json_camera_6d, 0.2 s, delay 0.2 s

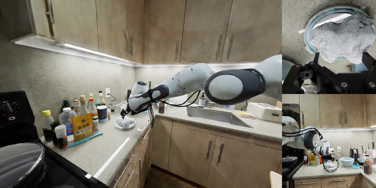R -118 194 777, -35 78 52, -73 13 -68, 87. Camera 434, 3 -98 -21
{"arm": {"position": [-0.118, 0.194, 0.777], "rotation": [0.589, 0.619, -0.519, -0.727, 0.126, -0.675], "gripper": 0.087}}

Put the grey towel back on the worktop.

{"arm": {"position": [-0.109, 0.153, 0.759], "rotation": [0.590, 0.617, -0.521, -0.727, 0.126, -0.675], "gripper": 0.088}}
